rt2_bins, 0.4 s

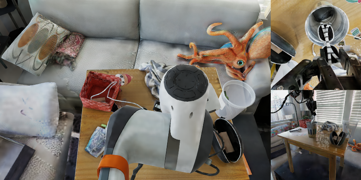R 446 -31 189, 27 -7 -96, 25 97 0, 31. Camera 143 24 800, 53 13 -84, 25 -97 1

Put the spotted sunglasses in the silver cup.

0 128 128 91 127 129 129 254
